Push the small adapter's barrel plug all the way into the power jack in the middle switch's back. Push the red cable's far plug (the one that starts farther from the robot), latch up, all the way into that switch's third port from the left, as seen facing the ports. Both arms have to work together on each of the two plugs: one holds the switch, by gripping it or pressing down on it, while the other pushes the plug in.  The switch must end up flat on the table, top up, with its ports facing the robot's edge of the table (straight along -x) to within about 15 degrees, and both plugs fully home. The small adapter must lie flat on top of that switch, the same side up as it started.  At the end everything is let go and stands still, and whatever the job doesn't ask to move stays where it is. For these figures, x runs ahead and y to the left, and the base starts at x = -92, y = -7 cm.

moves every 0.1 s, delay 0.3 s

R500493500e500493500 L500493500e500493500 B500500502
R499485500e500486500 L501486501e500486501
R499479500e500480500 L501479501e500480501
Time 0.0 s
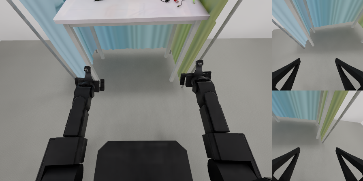C560 R579626350512551585598483496099e583606232 L435632346486556582598518505099e433606229

R500473501e500474500 L501473501e500474501
R500468501e500469501 L501469501e500469500
R500465500e500465500 L501465500e500465500
R500460501e500461500 L501461501e500461500
R500457501e499457500 L501457502e500457500
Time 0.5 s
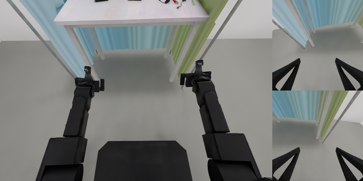C560 R579626350512551585598483496099e583606232 L435632346486556582598518505099e433606229

R499456502e499453500 L500458502e501453500
R499456502e498450500 L501458501e502450500
R499456503e497446500 L502458501e503446500
R499455503e496442500 L502458502e503442500
R499454503e494439500 L502458502e504438500
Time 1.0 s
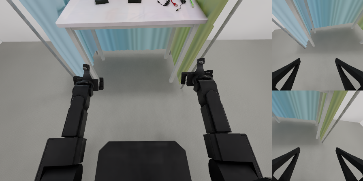C560 R579623350513552584598483496099e583606232 L434629345485556581598518505099e432606229

R499453504e493435499 L502458502e506435499
R500460504e492439499 L501463503e508438499
R500468504e492442499 L502471503e509442499
R499467503e491438498 L501469503e509438499
R499470502e491441498 L501472502e509441499
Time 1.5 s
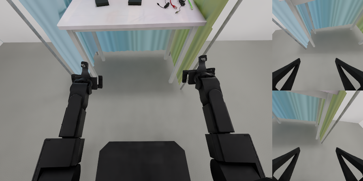C560 R579619349513552584598483496099e585605232 L434624345485557581598518505099e431605229

R499466503e491437498 L502467502e509437499
R500470502e491440498 L501470502e509440499
R500465503e491436498 L502467503e509436499
R500469503e491439498 L501470503e509439499
R500471503e491442498 L502473503e509442499
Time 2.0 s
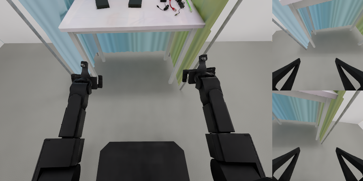C560 R579618350513551585598483496099e585605233 L434624345485556581598518505099e431605229

R499467503e491438498 L502469503e509438499
R500470502e491441498 L502472502e509441499
R499466503e491437498 L502468502e509437499
R500469503e491440498 L502471502e509440499
R500465503e491436498 L502467503e509436499
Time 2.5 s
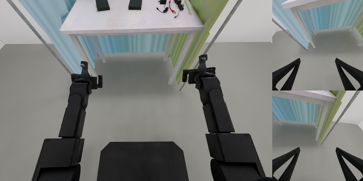C560 R579618350513551585598483496099e585605233 L434624345486556582598518505099e431605229

R500468503e491439498 L502470502e509439499
R500471503e490442498 L502473503e509442499
R500467503e490438498 L501469503e509438499
R500470502e490441498 L502472502e509441499
R499466503e490437498 L501467502e509437499
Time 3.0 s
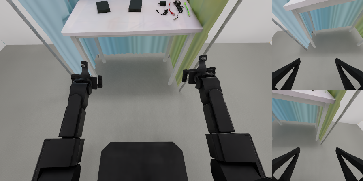C560 R579618350513551585598483496099e585605233 L435624345486556582598518505099e431605229

R500470502e490440498 L501470502e509440499
R500465503e490436498 L501467503e509436499
R500469503e490439498 L501470502e509439499
R500471503e490442498 L501473503e509442499
R500467503e490438498 L501469503e509438499
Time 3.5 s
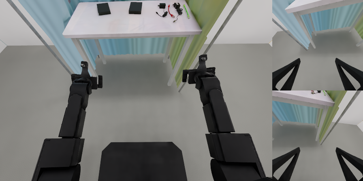C560 R579618350513552585598483496099e585605233 L434624345485556581598518505099e431605229

R500470502e490441498 L501472502e509441499
R500466503e490437498 L501467502e509437499
R500469503e490440498 L501470502e509440499
R499465503e490436498 L501467503e509436499
R500468503e490439498 L501470503e509439499
